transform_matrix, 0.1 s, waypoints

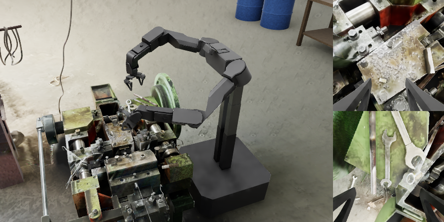R 504 -285 124, -8 15 -99, 86 52 0, 99. L 664 77 68, 53 -36 -77, -55 -83 1, 53. Camera 871 1506 1155, -26 -78 -56, -95 32 0
right matrix: -0.508 0.857 -0.085 0.504 0.844 0.515 0.147 -0.285 0.170 0.003 -0.985 0.124; gripper: 0.099
left matrix: 0.645 -0.554 0.526 0.664 -0.423 -0.833 -0.358 0.077 0.636 0.009 -0.771 0.068; gripper: 0.053

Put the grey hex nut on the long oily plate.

right matrix: -0.510 0.856 -0.086 0.504 0.843 0.517 0.146 -0.286 0.170 0.002 -0.986 0.123; gripper: 0.100
left matrix: 0.633 -0.543 0.552 0.666 -0.404 -0.839 -0.363 0.095 0.661 0.007 -0.751 0.086; gripper: 0.054
